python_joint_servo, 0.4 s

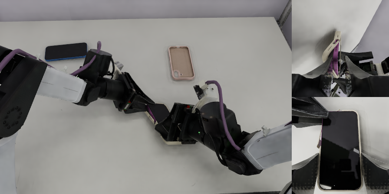R joints 41 88 16 44 5 39, 262 -75 42, 73 50 -46, 23 -82 -53, 75. L joints -27 117 59 16 38 -69, 336 -17 48, 21 -80 -56, 27 -50 82, 21. Camera -108 24 707, 58 -5 -81, -5 -100 2
right.servo_j([0.708, 1.539, 0.280, 0.760, 0.079, 0.681])
right.gripper.move(0.075)
left.servo_j([-0.479, 2.042, 1.030, 0.280, 0.670, -1.197])
left.gripper.move(0.021)

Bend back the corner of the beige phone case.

right.gripper.move(0.062)
left.servo_j([-0.476, 2.056, 1.033, 0.294, 0.664, -1.217])
